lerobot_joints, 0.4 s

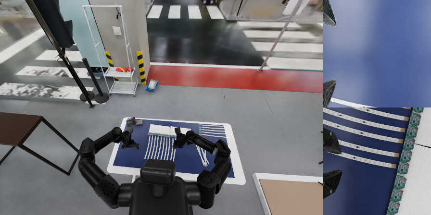R joints -64 -43 78 -91 -133 44 -63, 442 -161 39, 15 4 -99, 10 -100 -2, 32. L joints -87 52 -104 -85 145 52 54, 424 258 61, 0 0 -100, -5 -100 0, 95. Camera -124 -23 1308, 65 0 -76, -2 -100 -2
{"right_j1.pos": -64.1, "right_j2.pos": -43.2, "right_j3.pos": 78.5, "right_j4.pos": -90.7, "right_j5.pos": -132.7, "right_j6.pos": 44.0, "right_j7.pos": -63.4, "right_grip.pos": 34, "left_j1.pos": -86.8, "left_j2.pos": 51.8, "left_j3.pos": -103.6, "left_j4.pos": -85.2, "left_j5.pos": 145.0, "left_j6.pos": 51.7, "left_j7.pos": 53.8, "left_grip.pos": 100}

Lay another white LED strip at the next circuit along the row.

{"right_j1.pos": -74.7, "right_j2.pos": -49.3, "right_j3.pos": 84.1, "right_j4.pos": -94.6, "right_j5.pos": -89.9, "right_j6.pos": 69.8, "right_j7.pos": -14.5, "right_grip.pos": 42, "left_j1.pos": -86.8, "left_j2.pos": 51.8, "left_j3.pos": -103.6, "left_j4.pos": -85.2, "left_j5.pos": 145.0, "left_j6.pos": 51.7, "left_j7.pos": 53.8, "left_grip.pos": 100}
